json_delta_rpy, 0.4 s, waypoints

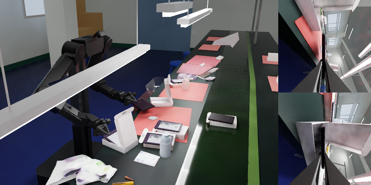R 346 -414 48, 92 -27 -27, 26 -7 96, 8. L 306 123 47, 94 -34 -3, -1 -11 99, 8. Camera 1007 -1658 821, -33 88 -34, 94 35 0

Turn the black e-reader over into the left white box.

{"right": {"position": {"x": 12.2, "y": -4.0, "z": -2.0}, "rotation": {"roll": 0.5, "pitch": 0.0, "yaw": -0.8}, "grip": 0.00}, "left": {"position": {"x": 0.0, "y": 0.0, "z": 55.0}, "rotation": {"roll": 12.2, "pitch": -5.2, "yaw": -1.0}, "grip": 0.00}}
